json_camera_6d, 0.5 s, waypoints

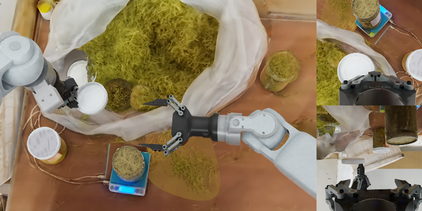R -42 45 1050, -97 -3 22, -10 95 -28, 101. L -213 1 1122, 22 31 93, -82 57 0, 1. Camera 1250, 0 -29 -96
{"right": {"position": [-0.042, 0.045, 1.050], "rotation": [0.205, 0.299, 0.932, -0.097, 0.954, -0.284], "gripper": 0.101}, "left": {"position": [-0.213, 0.001, 1.122], "rotation": [0.531, 0.760, -0.375, -0.819, 0.574, 0.002], "gripper": 0.001}}

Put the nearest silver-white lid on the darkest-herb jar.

{"right": {"position": [-0.040, 0.043, 1.051], "rotation": [0.207, 0.301, 0.931, -0.103, 0.953, -0.286], "gripper": 0.101}, "left": {"position": [-0.173, 0.037, 1.084], "rotation": [0.501, 0.745, -0.441, -0.798, 0.595, 0.098], "gripper": 0.000}}
